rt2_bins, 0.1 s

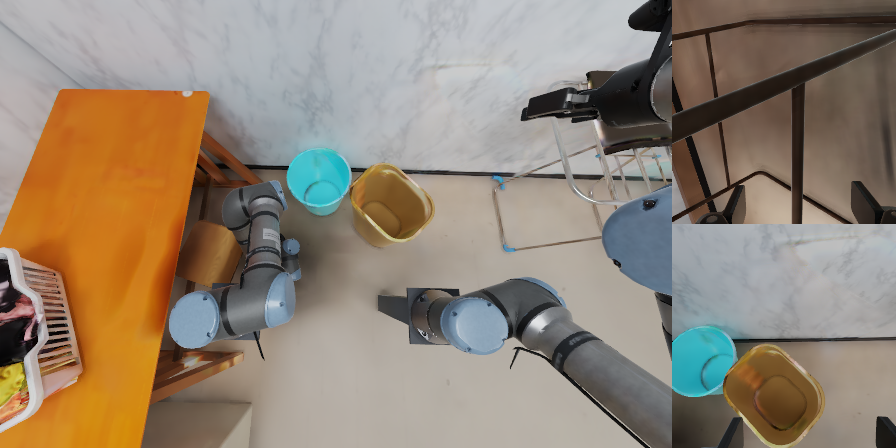R 371 -367 1166, 49 1 -87, -1 -100 -2, 87. L 238 418 204, -7 69 -72, -20 -71 -67, 75. Camera 67 1 1514, 27 0 -96, 2 -100 0

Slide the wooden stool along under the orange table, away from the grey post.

0 128 128 128 128 128 128 1 128 128 128 127 128 127 155
